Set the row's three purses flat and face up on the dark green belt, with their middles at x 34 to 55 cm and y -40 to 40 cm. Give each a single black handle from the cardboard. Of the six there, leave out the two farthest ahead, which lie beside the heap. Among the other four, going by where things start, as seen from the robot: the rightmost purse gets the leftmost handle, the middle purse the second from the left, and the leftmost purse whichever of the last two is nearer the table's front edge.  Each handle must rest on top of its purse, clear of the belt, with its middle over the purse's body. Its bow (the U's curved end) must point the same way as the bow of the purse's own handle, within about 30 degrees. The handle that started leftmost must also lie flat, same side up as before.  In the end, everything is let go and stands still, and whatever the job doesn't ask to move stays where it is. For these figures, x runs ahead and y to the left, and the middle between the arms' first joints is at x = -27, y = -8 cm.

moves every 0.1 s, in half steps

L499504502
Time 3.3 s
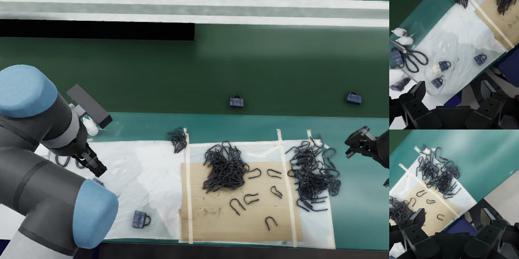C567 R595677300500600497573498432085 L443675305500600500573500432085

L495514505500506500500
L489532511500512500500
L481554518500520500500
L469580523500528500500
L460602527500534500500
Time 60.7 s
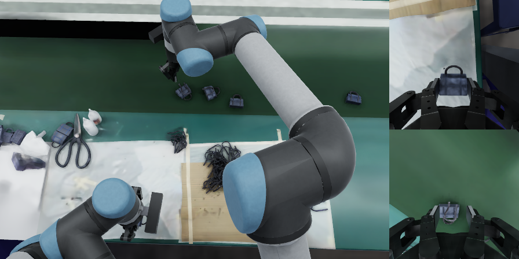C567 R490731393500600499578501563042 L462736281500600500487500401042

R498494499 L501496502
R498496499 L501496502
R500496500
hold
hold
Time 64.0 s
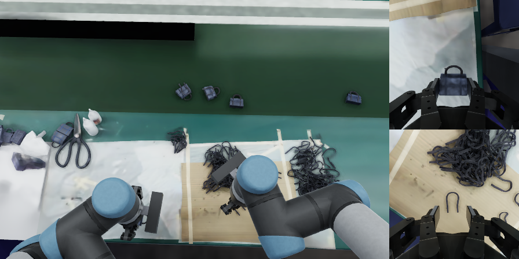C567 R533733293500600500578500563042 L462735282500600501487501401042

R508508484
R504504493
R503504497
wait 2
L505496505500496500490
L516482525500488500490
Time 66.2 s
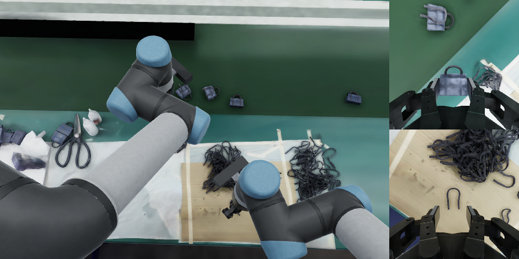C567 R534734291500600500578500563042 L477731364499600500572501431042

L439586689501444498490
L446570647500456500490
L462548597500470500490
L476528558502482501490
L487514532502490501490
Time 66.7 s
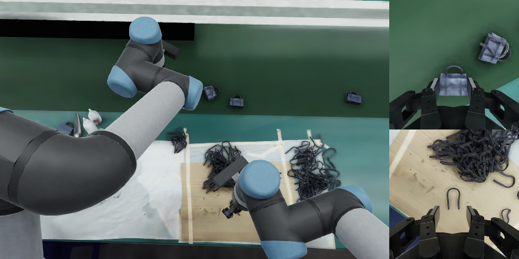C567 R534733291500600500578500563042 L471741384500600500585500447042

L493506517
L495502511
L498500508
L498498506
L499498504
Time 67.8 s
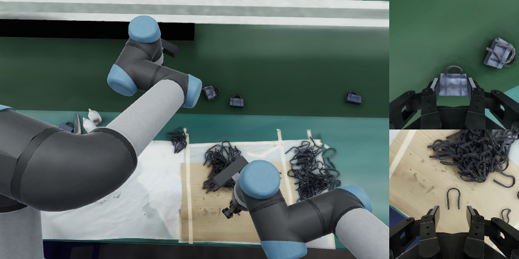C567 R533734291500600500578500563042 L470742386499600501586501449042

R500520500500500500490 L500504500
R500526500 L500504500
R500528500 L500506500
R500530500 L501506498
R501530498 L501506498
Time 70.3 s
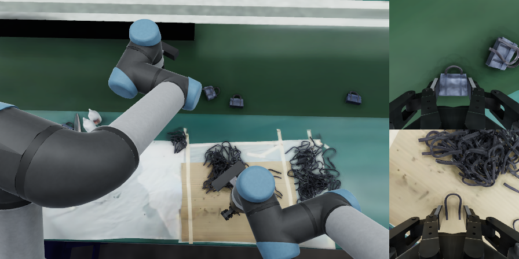C567 R533745291499600500578500563032 L470745386499600501586501449042

R502508499 L500506500
R502508499 L500504500
R502508499
R502508499
R502508499
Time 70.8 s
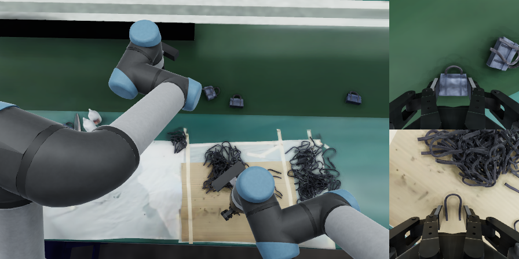C567 R533745291499600500578500563032 L470745386499600501586501449042

R502506499
R502506499
R502504499
R502504499
hold
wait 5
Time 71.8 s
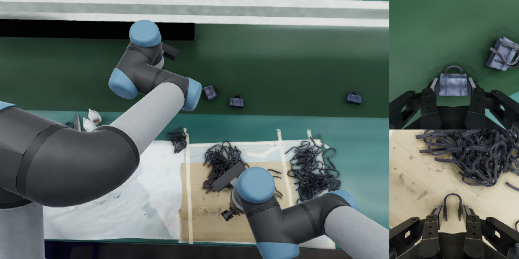C567 R534746291500600500578500563032 L470746386499600501586501449042

R499498502500500500468 L500500500500500500514
R499498502500500500468 L500500500500500500512
R499498502500500500468 L500500500500500500512
R499498502 L500500500500500500512
R498498501500500500475 L500500500500500500512
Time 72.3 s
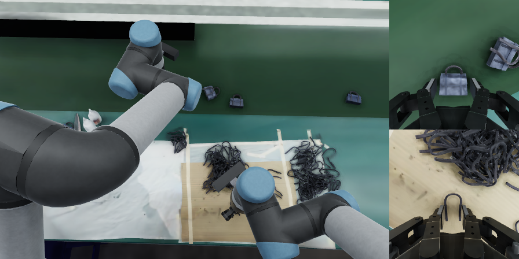C567 R534746291500600500578500563025 L470746386499600501586501449053

R498498501500500500475
R500500500500500500475
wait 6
R500500500
hold
hold
R500498500
R500480500 L500484500
R500460500 L500470500
R500436500 L500450500
R499418502 L501432502
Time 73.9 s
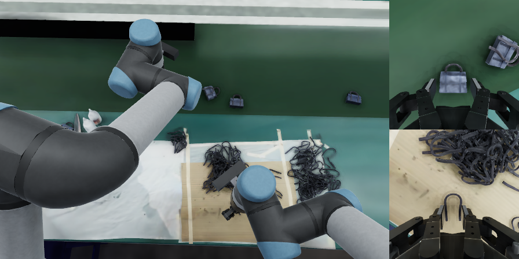C567 R534742291500600500578501563025 L470744385499600500586501449054

R499416502 L503428505501500498506
R499420502 L503428505501500498506
R499436502 L503440505502500499506
R499450502 L500450506502500499506
R499466502 L500464506
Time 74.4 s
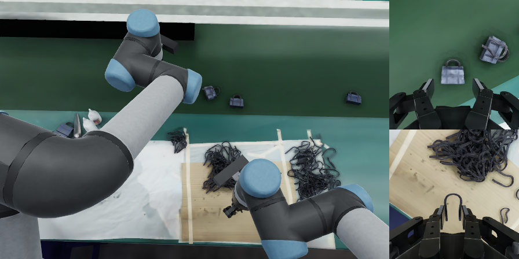C567 R534732291500600500578501563025 L470736385499600499586500449059

R499480502 L500474506
R499488502 L500480506
R499494502 L501484504
R499496502 L501484504
L501486504
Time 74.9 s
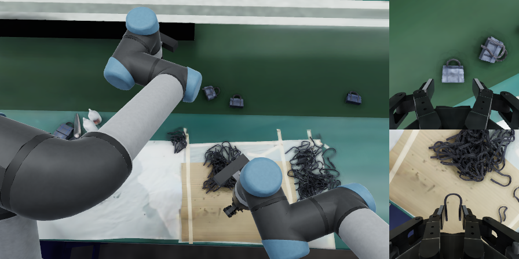C567 R534730291500600500578501563025 L470734385500600500586500449059

L501490504
L501494502
hold
hold
hold
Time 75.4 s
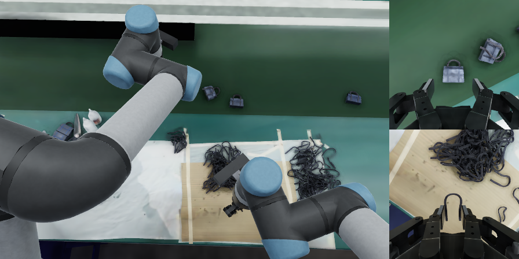C567 R534730291500600500578500563025 L470733386500600501586500449059

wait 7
L494492490
L481462462
L461422421
L440382374
L421358332
L406352301
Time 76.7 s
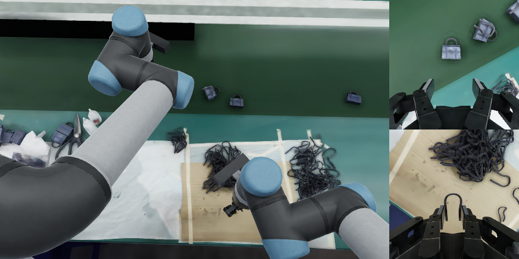C567 R534730291500600500578500563025 L464721373500600501586500449059

L423388339
L423404337
L431424349
L443442373
L458462408
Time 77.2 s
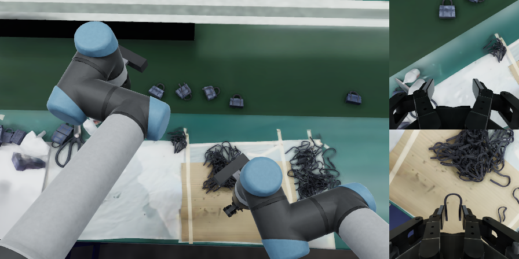C567 R534730291500600500578500563025 L453706350500600501586500449059

L474478441
L484490467
L492494483
L494498490
L495498495
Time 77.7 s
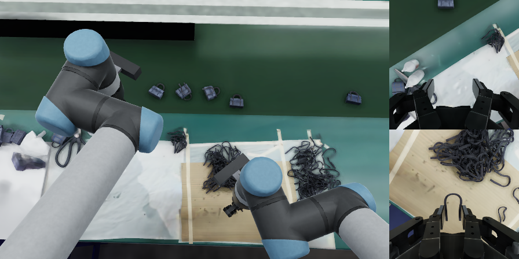C567 R534730291500600500578500563025 L451704344500600501586500449059

L497500497
hold
hold
R497498505
R488492522500506500490
R477484548500514500490
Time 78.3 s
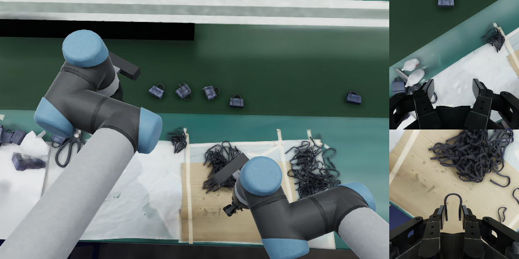C567 R534730292500600500578501563025 L451704344500600501586500449059

R460474580500524500490
R443466613500534500490
R424462645500542500490
R409460672500552500490
R392462695500558500490
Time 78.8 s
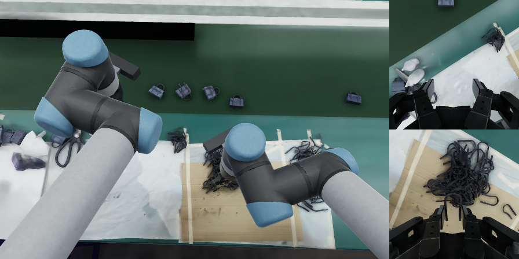C567 R525725310500600500588501547025 L451704344500600501586500449059

R378470710500566500490
R367478721500570500490
R395488671500554500490
R388498671500558500490
R382508671500560500490
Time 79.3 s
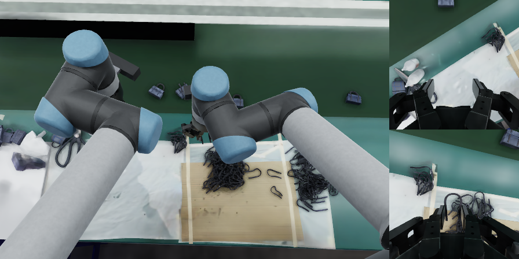C567 R508722339499600500599501517025 L451704344500600501586500449059

R369520682500566500490
R359532686500572500490
R357544679500574500490
R359554665500572500490
R368560647500568500490
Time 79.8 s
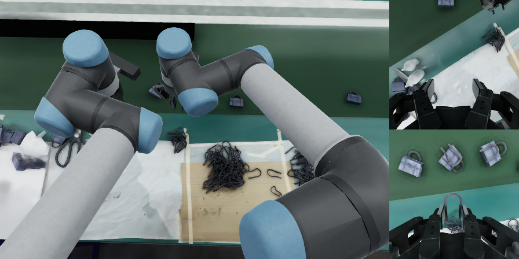C567 R490726364499600500599501484025 L451704344500600501586500449059

R377564627500562500490
R391564606500556500490
R408558583498548499490
R427550563498540499490
R447538544498528499490
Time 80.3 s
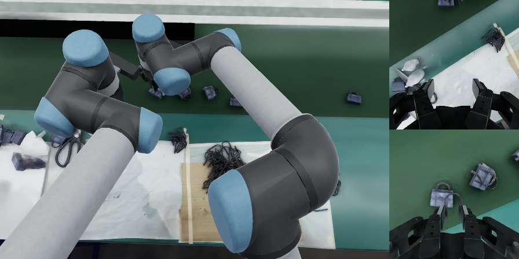C567 R472735382499600500589501454025 L451704344500600501586500449059

R464526526500518500490
R478514513500510500490
R486508505
R491504502
R494502498
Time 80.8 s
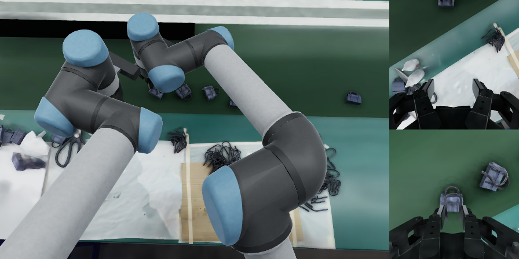C567 R469738384499600500586501448025 L451704344500600501586500449059

R496502499
hold
hold
R497506497
R493514496
R495518497
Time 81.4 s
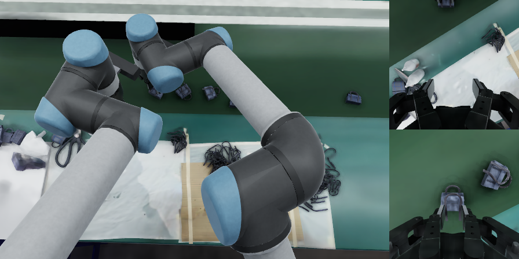C567 R469739384500600500586500448025 L451704344500600501586500449059

R496520499
R498520499
R500518500
R501514498
R501512498
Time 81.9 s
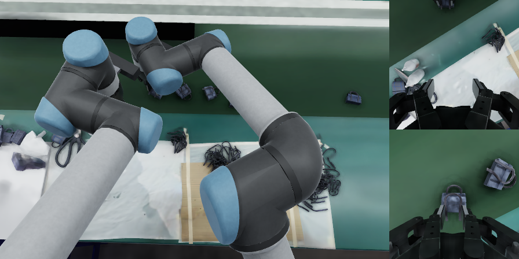C567 R468741384499600500586500448025 L451704344500600501586500449059

R502508499500500500514
R502506499500500500507
R502504501500500500507
R502504501500500500507
R502502501
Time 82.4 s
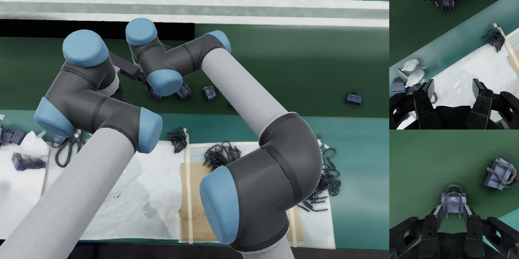C567 R468742384499600500586500448033 L451704344500600501586500449059

hold
R502486501
R502470501
R502450501
R499432502
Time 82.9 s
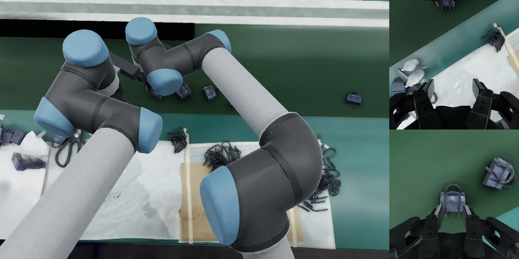C567 R468740383500600499586500448032 L451704344500600501586500449059

R499426502500500500510
R499426504502500501510
R499438504502500501510
R499448504502500501510
R499462502
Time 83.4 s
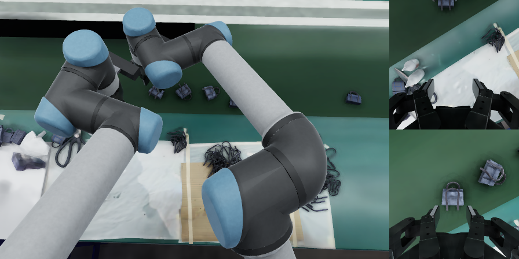C567 R468733384500600499586500448042 L451704344500600501586500449059

R499472502
R499478502
R499482502
R499482504
R499484504
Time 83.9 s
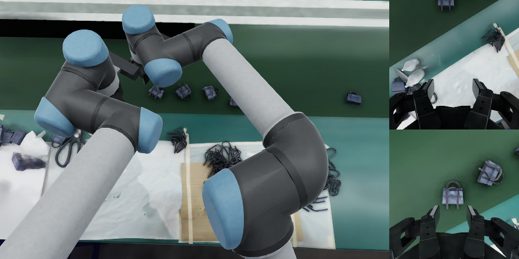C567 R468731384500600500586500448042 L451704344500600501586500449059

R499488502
R499494502
hold
hold
hold
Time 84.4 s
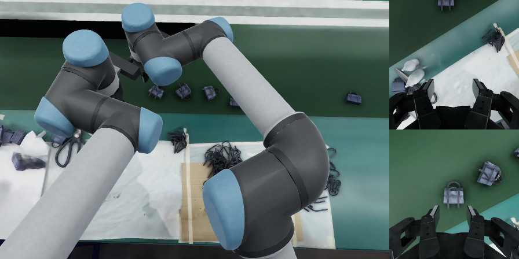C567 R468729384500600500586500448042 L451704344500600501586500449059

hold
hold
hold
hold
hold
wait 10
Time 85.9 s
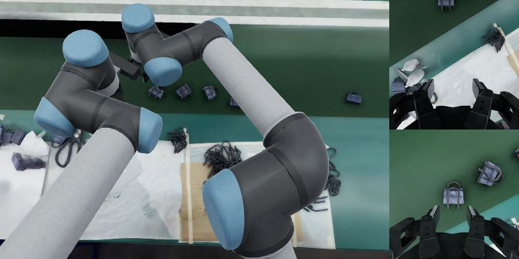C567 R468730384500600500586500448042 L451704344500600501586500449059

hold
hold
hold
hold
hold
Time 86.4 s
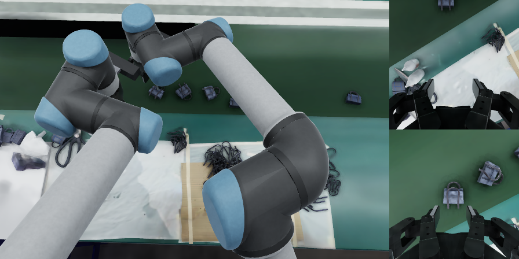C567 R468730384500600500586500448042 L451704344500600501586500449059

hold
hold
hold
hold
hold
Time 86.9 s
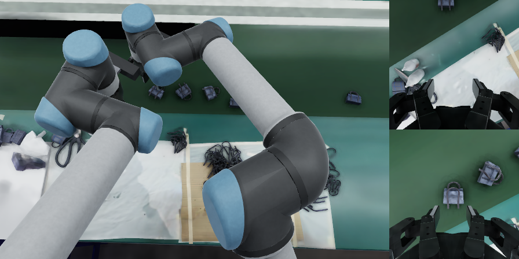C567 R468730384500600500586500448042 L451704344500600501586500449059

done
